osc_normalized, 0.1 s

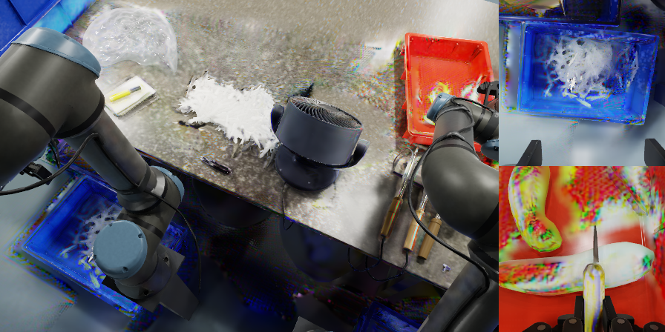R 813 -415 43, 33 11 -94, 29 -96 -1, 18. L 84 690 14, 0 0 -100, 9 -100 0, 88. Camera -69 -102 1022, 42 21 -88, 45 -89 0

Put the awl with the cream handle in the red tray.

[-0.003, 0.000, -0.004, 0.000, 0.000, 0.000, 0.17, 0.000, 0.000, 0.000, 0.000, 0.000, 0.000, -0.99]
